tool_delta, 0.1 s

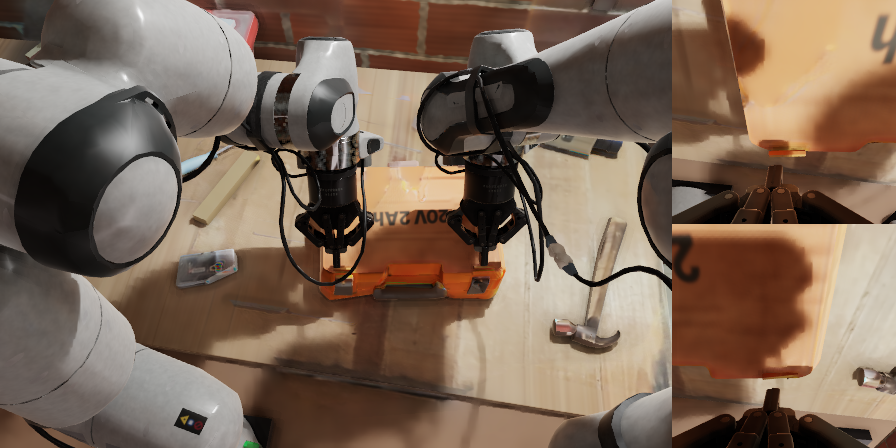R 179 801 422, -1 87 -49, 100 0 -1, 0. L -60 797 425, -2 87 -49, 100 2 0, 0. Camera 915, -7 85 53, 100 8 0

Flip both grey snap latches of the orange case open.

R514497522500488500500 L513506522498486501499
